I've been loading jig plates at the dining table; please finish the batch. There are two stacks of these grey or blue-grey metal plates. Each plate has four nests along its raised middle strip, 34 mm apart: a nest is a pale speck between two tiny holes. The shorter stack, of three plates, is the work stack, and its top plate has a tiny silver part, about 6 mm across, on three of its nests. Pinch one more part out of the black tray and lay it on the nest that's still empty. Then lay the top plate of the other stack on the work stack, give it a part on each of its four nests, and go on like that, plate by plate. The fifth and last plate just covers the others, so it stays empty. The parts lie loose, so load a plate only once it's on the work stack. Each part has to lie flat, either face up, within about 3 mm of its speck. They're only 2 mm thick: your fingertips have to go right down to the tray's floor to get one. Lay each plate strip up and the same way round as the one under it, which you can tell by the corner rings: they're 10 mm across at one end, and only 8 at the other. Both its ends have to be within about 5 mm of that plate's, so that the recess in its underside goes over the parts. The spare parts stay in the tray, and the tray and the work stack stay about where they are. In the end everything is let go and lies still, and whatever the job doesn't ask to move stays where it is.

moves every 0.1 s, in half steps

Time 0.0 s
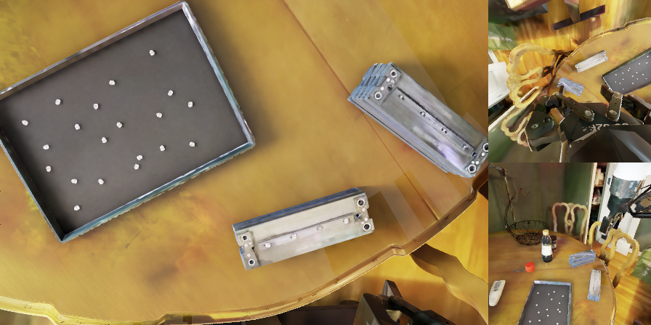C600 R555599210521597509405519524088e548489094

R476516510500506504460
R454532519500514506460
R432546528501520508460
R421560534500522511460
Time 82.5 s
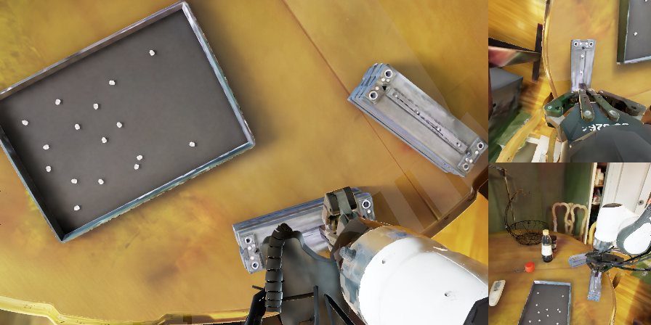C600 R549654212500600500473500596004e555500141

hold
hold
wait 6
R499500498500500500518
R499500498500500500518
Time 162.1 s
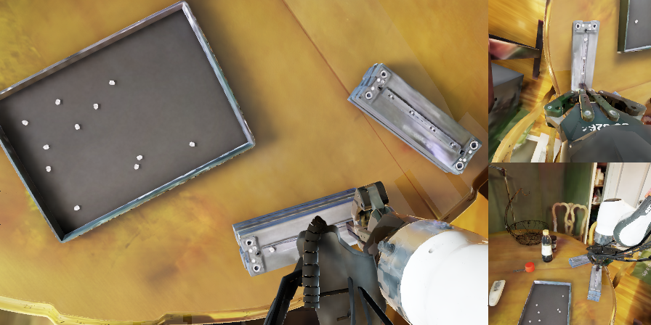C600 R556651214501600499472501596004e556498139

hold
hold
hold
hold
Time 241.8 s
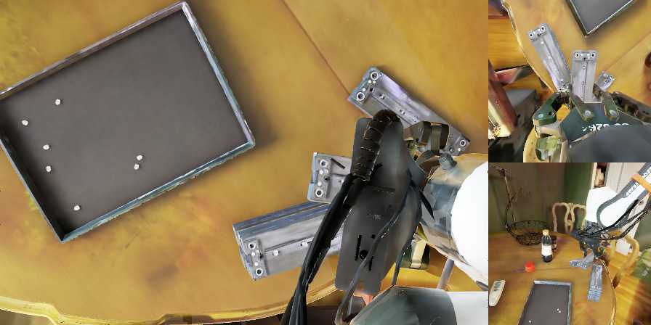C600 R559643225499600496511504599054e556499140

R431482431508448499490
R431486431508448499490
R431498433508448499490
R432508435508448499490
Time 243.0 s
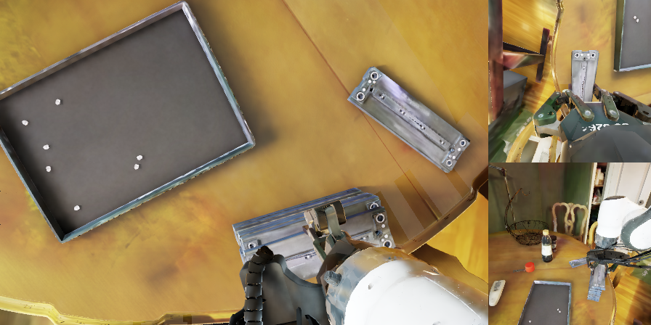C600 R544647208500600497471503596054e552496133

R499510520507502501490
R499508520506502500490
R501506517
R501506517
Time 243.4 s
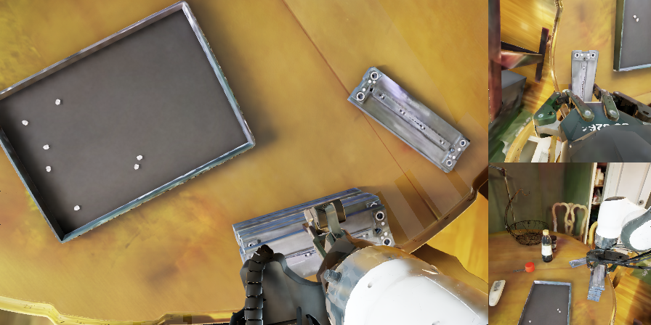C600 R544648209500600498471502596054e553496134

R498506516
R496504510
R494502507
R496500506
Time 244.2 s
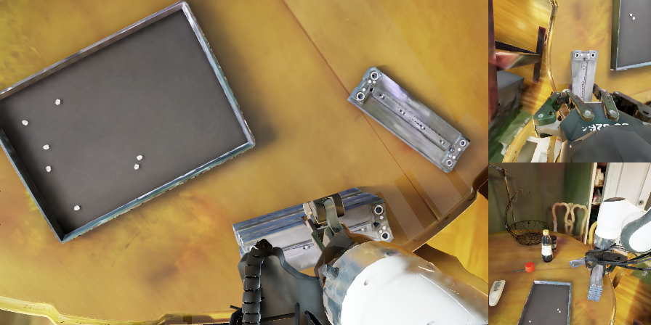C600 R543648211500600500472500596054e552496135

hold
hold
hold
R502500499498500501515
R502500499498500501515
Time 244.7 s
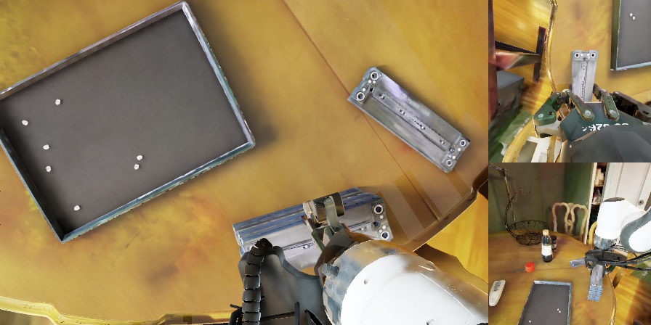C600 R543649211500600500472500596057e552496135

R502498499498500501515
R501500497498500501507
R501502493
R501502493
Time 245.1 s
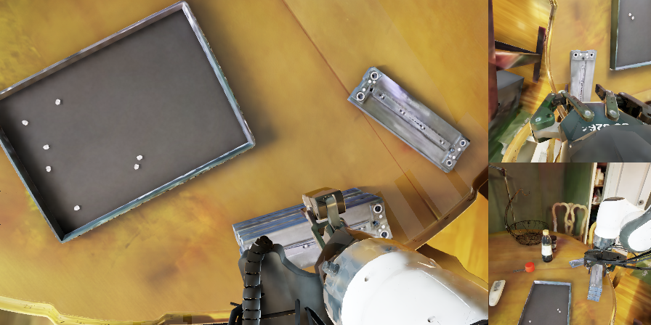C600 R544648211500600500472500596068e552496135

R502502495
R500502496
hold
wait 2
R501490497
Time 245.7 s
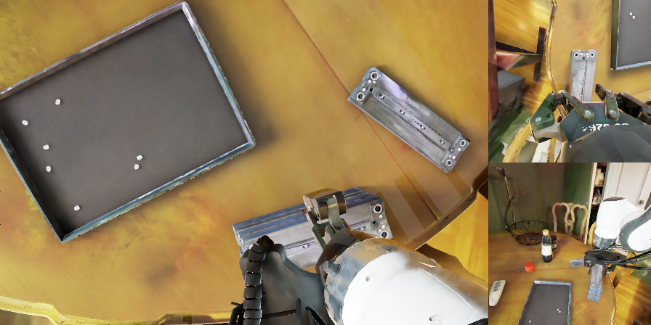C600 R544648211500600499473501596068e552496135

R499482498
R499462498
R497444499
R464434517
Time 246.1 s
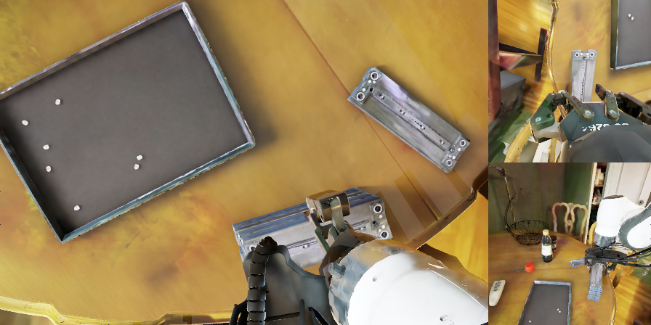C600 R544646211500600498473502596068e552496134

R428432536
R394452552
R372474561
R363498567500502500460
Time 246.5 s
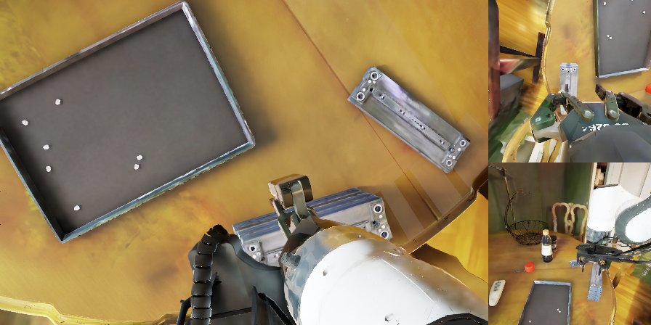C600 R530638217499600500471500596067e550495132

R363518571499502498460
R369532575499502498460
R370542579498502496468
R371546581498504496479
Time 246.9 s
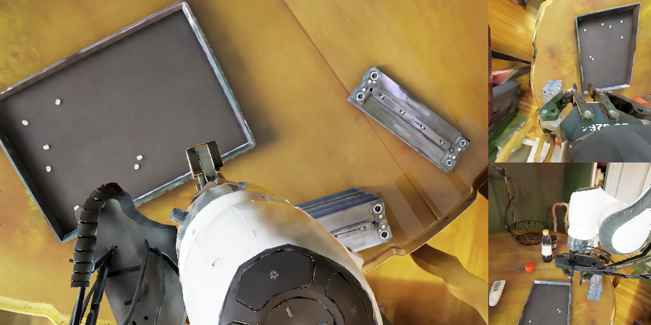C600 R511640225498600499471500596028e545500141

R369548582498504496489
R369552582
R369554582
R372560583
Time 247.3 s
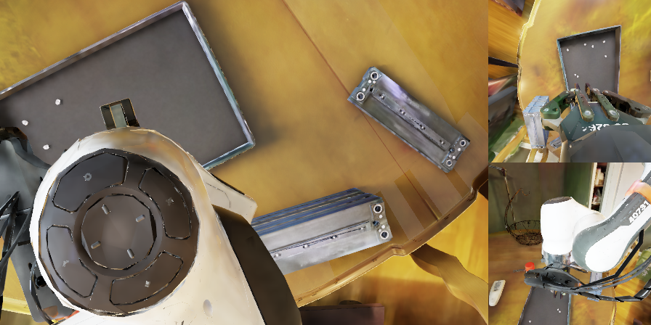C600 R492646234498600498471501596022e538509153

R374566582
R383582578
R394598574502502495500
R426590563504502494500
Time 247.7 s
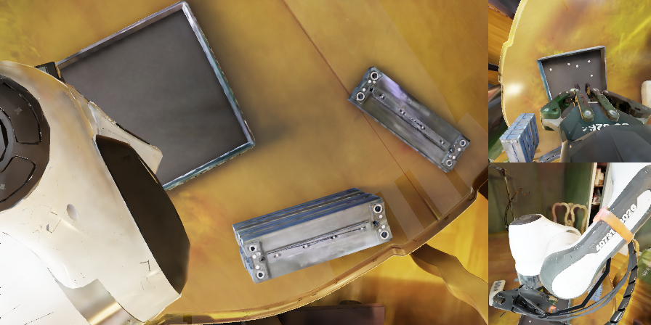C600 R476655242497600497471502596022e530522162

R454576551504502494500
R476554542504502494500
R487536536504502494500
R490522528504502494500
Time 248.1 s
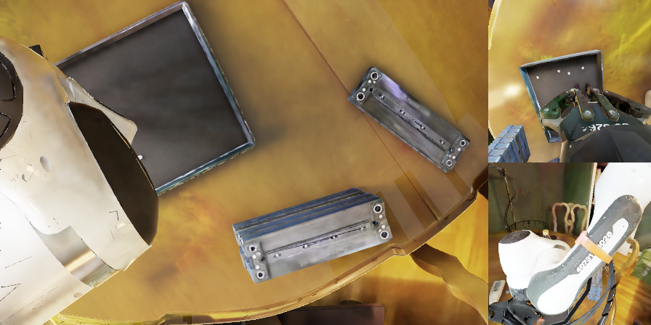C600 R472664247497600497471502596022e527531167

R489518522504502494500
R490516517504502494500
R491514515504502494500
R492514512504502494500
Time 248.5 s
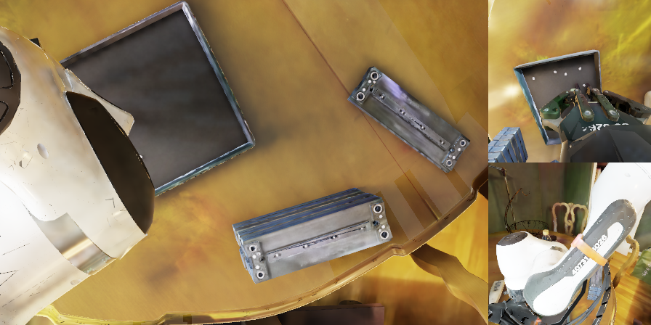C600 R471665248497600497472502596022e526533168

R494512511504502494500
R495510509504502494500
R495508509504502494500
R497508508504502494500
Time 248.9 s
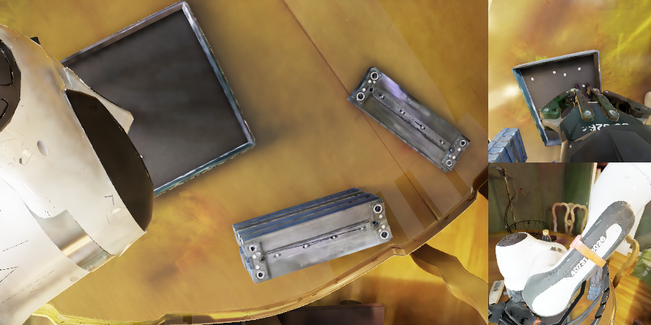C600 R471665248497600498472502596022e526533168

R497508508504500494500
R496508506504500494500
R495506504
R497502503
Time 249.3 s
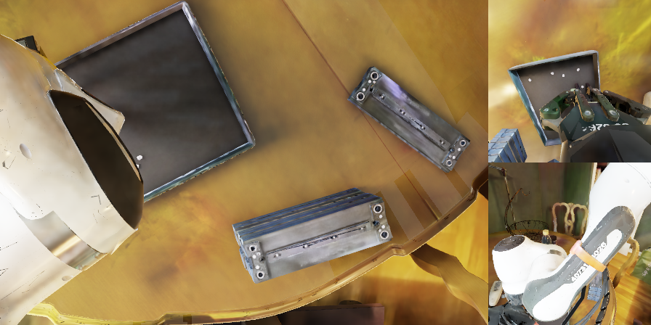C600 R470666249500600499472501596022e525534168

hold
hold
hold
hold
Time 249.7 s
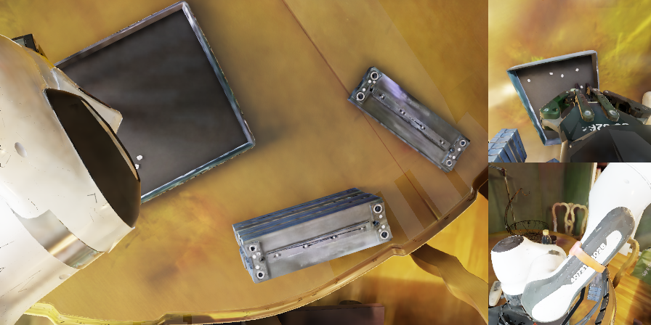C600 R470666250500600500472500596022e524534168

hold
hold
R501500497498500501478
R501500497498500501478
R501500497498500501482
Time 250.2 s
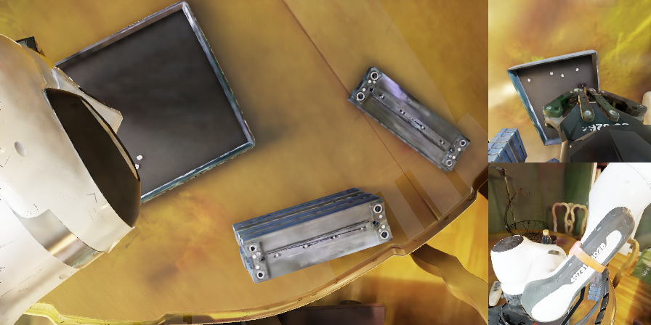C600 R471666250501600499472501596006e524534168

R501500497500500500492
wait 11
R499492498
R499484498
R501470497
R501456497
R531434476
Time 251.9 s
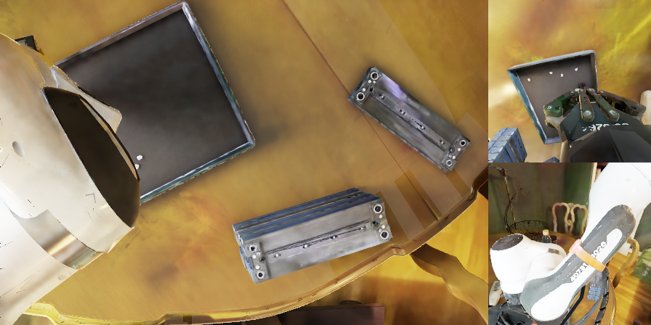C600 R471665250500600500472500596005e525533167

R563418453
R595414426
R616416409
R623422400
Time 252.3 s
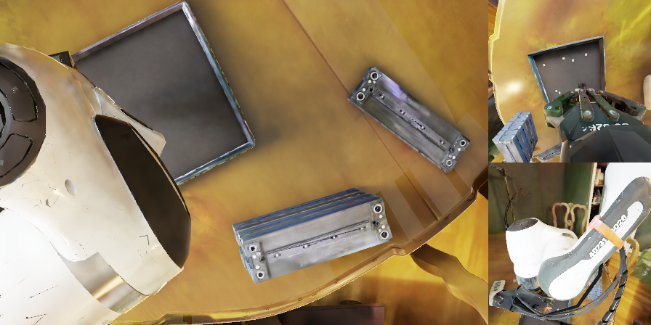C600 R482656244502600499474501596005e531522162

R625428393
R623432389
R621434390500496506496
R620436392500498506496
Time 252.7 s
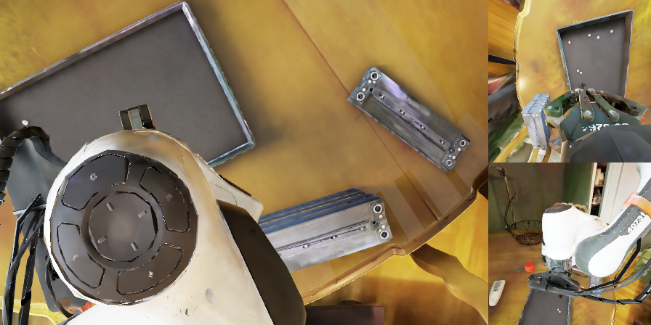C600 R501649231502600498473502596005e539508151

R619438395502498506496
R618440398504498505496
R616444398504498505496
R615452401504498505496
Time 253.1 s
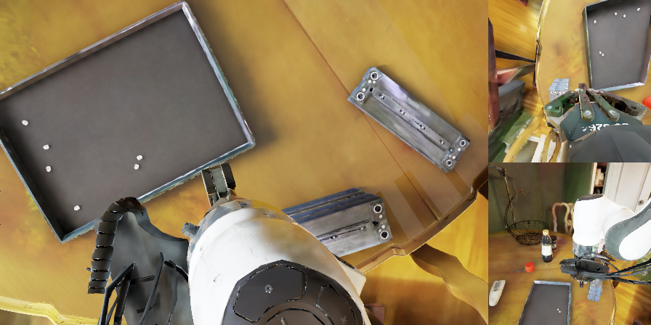C600 R519644217502600497473503596005e546499139

R617462405504498505496
R580480432506498504496
R546498460506498504496
R513506484506496504496
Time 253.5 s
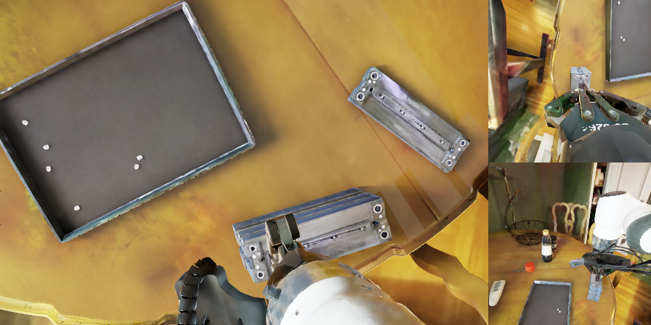C600 R532643207502600497473503596005e549494130

R499510498504496505496
R497508508504498505496
R496508512504498505496
R497506514504498505496
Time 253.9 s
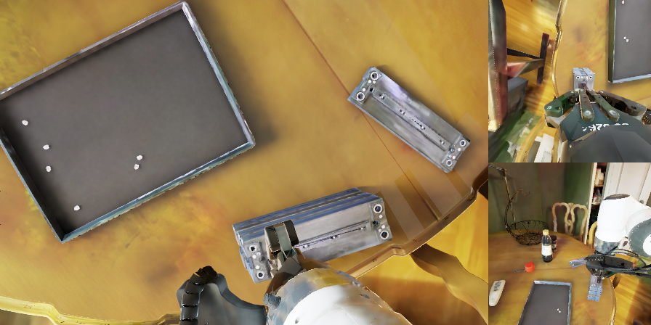C600 R532644205502600498473503596005e549494130

R497504514
R499502513
R499498513
R499498513
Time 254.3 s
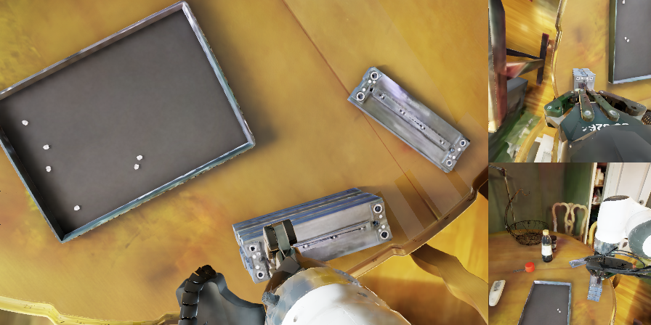C600 R531645206501600498473502596005e549494131

R499496513
R500498511
R499498507
R500500504
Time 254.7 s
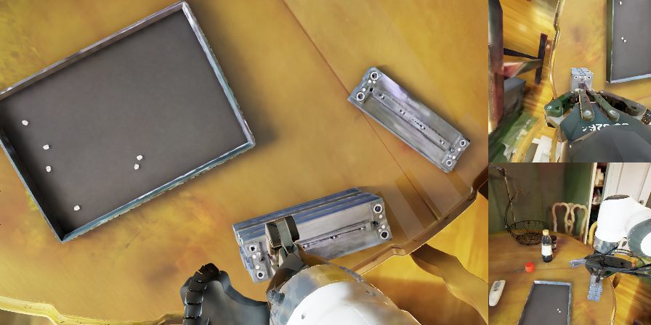C600 R532645207500600499472501596005e549494131

hold
hold
hold
hold
R497500503
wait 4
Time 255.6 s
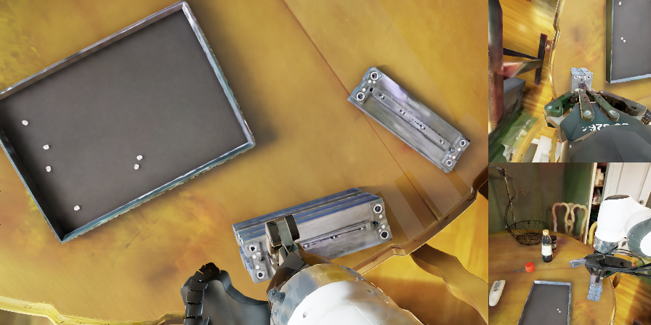C600 R532645207500600499472500596005e549495131

R499500503500500500518
R498500501500500500518
R500500500500500500516
R500500500499500498506
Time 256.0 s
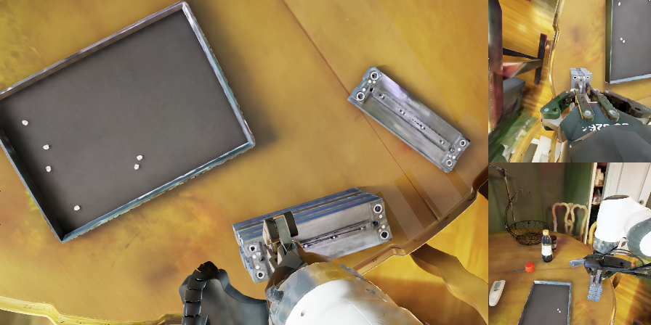C600 R531645207500600499472500596022e549495131

hold
hold
hold
hold
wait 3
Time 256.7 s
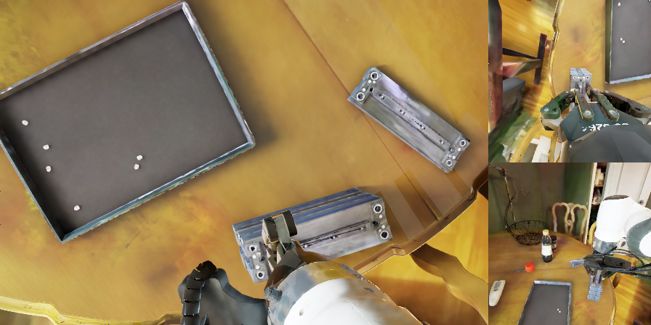C600 R531645208500600499472500596022e549495131

R502492499
R501484497
R502470499
R501456497
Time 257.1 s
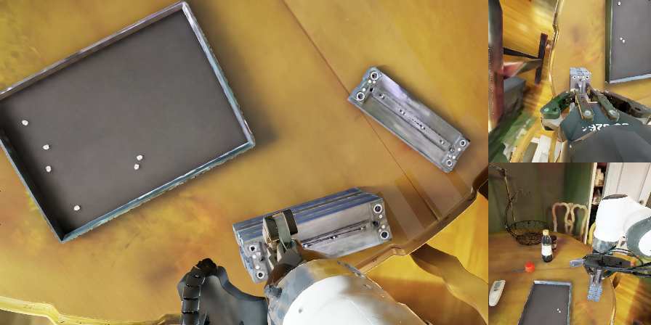C600 R531644208500600499472501596022e549495131

R461458516
R420464533
R383484548
R363506556
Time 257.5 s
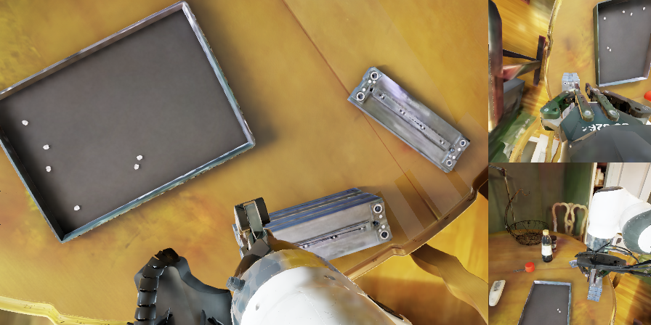C600 R521639213501600500472500596022e547495131

R362530563
R363546567
R365556572
R364558575
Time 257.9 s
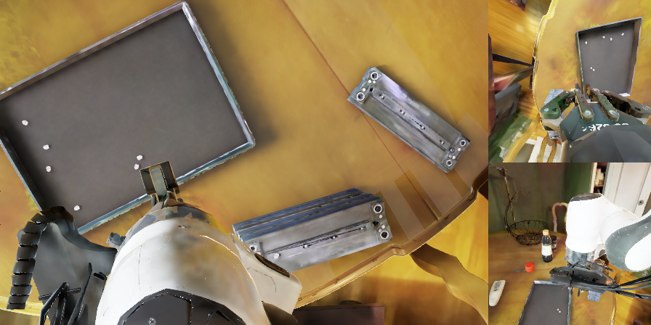C600 R501643221501600500471500596022e541501142

R362558576
R362558576
R362560576
R363562578
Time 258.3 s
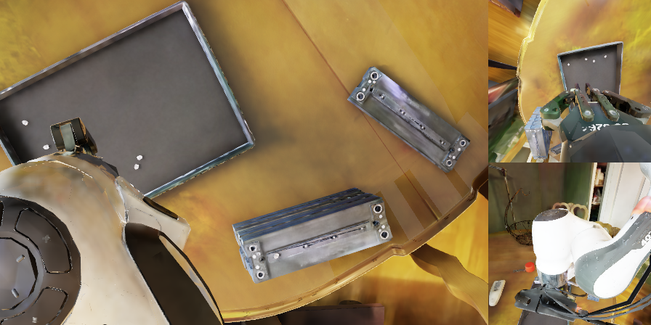C600 R481650230501600500471500596022e533512154

R368570578
R371578576
R407572562
R440562548
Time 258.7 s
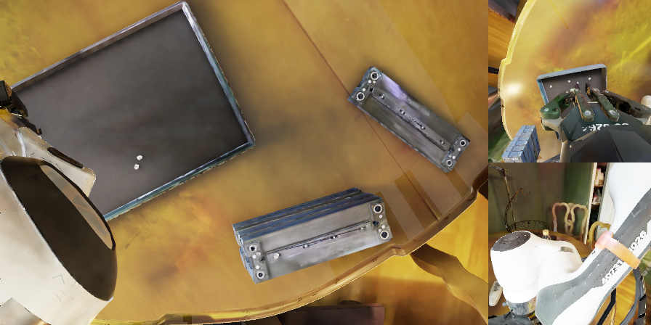C600 R465660238501600499471501596022e524525162

R469546536
R486532529
R491518521
R491512515
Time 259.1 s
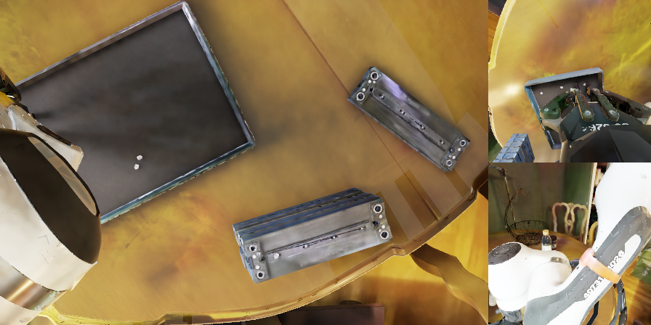C600 R463665242501600499472501596022e521532165

R491510510
R490508508
R492508506
R493506505
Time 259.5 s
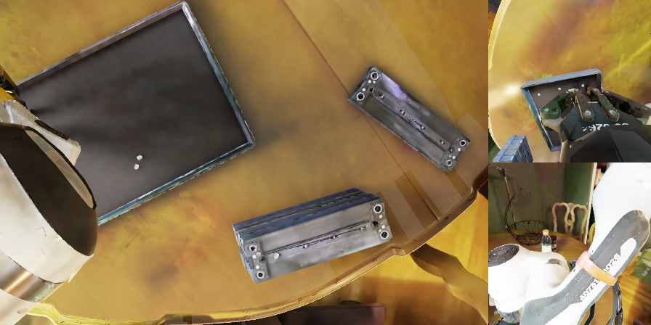C600 R462666243501600499472501596022e521534166

R495504504
R496502502
R496502502
R496500502
R496500502
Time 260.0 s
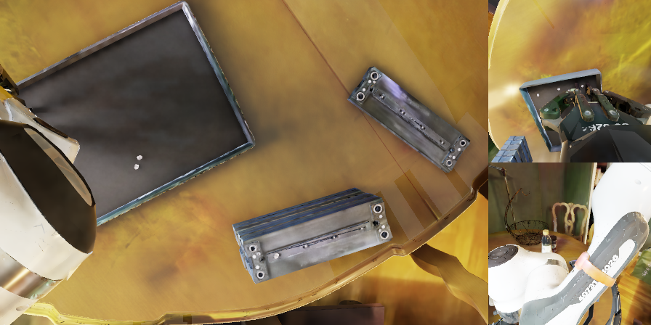C600 R462666243501600499472501596022e521534166

hold
hold
hold
hold
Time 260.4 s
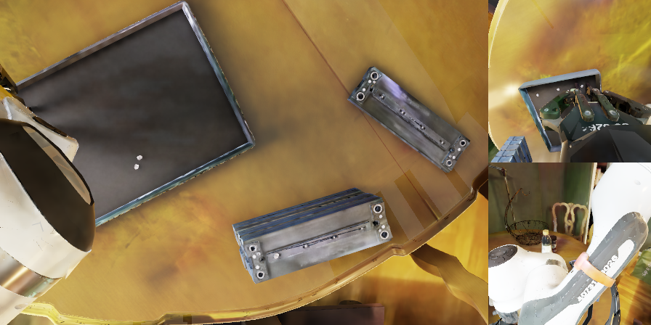C600 R462666244501600499472501596022e521534166

R499500498501500502478
R499500498501500502478
R499500498501500502482
R499500498501500502492
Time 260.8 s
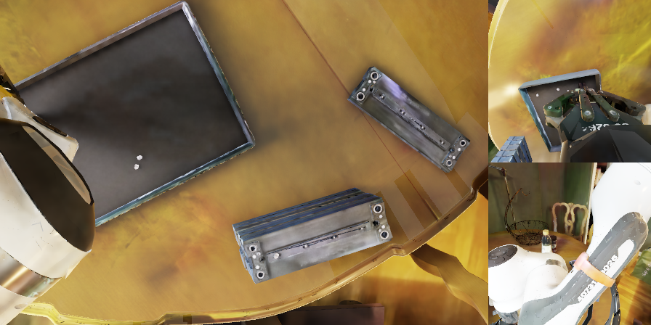C600 R461666244501600499472501596004e521534166

hold
hold
hold
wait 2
R500502496
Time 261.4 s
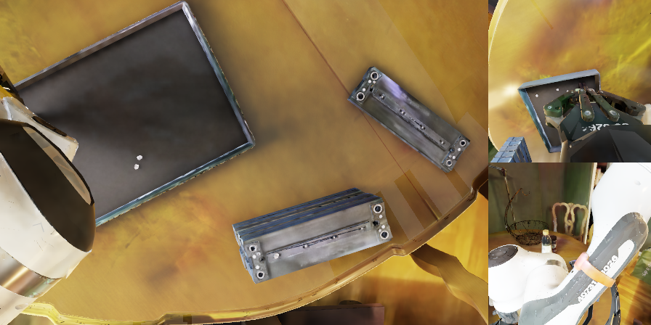C600 R461666244500600500472500596004e521534166

R500500496
R500500496
R500500496
R502500495
R502500495
R502500495
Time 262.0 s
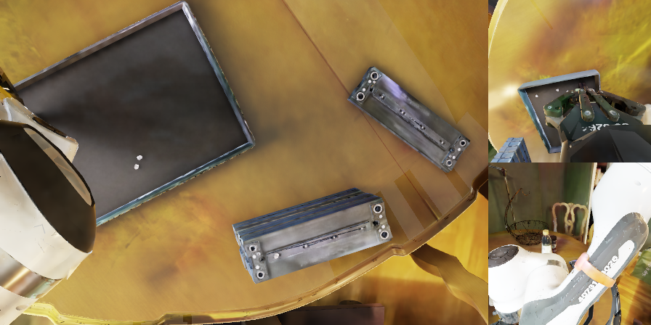C600 R461666244500600500472500596004e521534166

R502500495
R503500497
R503500497
R503500497
R503500497
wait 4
R502492499
R502484499
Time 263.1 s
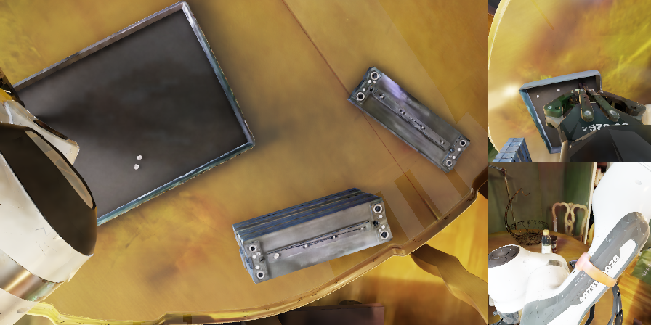C600 R461666243500600500472500596004e521534166

R503470501
R501456502
R535436490
R569420474
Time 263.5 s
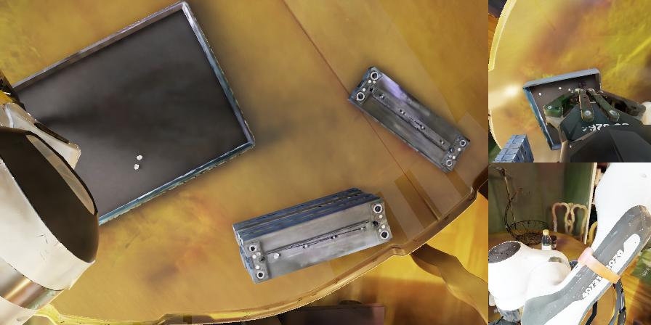C600 R463663242500600500473500596004e522530165

R606418459
R626418448
R634424441
R634430436
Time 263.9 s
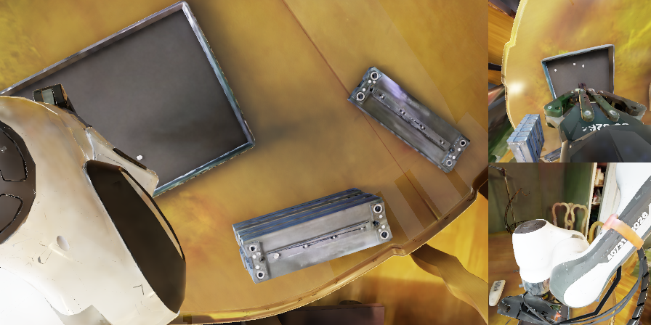C600 R481655236501600498473502596004e531518159

R631434434
R627436435
R626438438
R625438440
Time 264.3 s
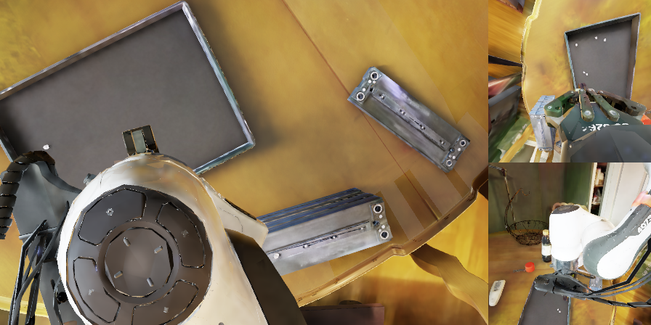C600 R501649226501600497473503596004e540506149

R624440445
R625440447505496502497
R624442449505496502497
R625444451507496501497
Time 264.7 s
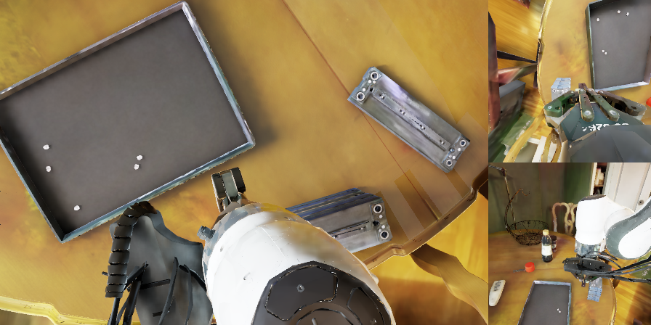C600 R521644217500600496473504596004e547498138

R624454454507498501497
R625464457507498501497
R587482475507496501497
R548496496506496500497
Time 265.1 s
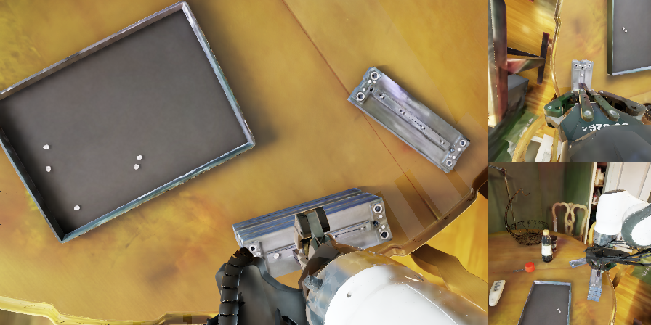C600 R539642208500600496474504596004e551494130

R512502513506496500497
R494506522506496500497
R492504529506496500497
R491504532506496500497
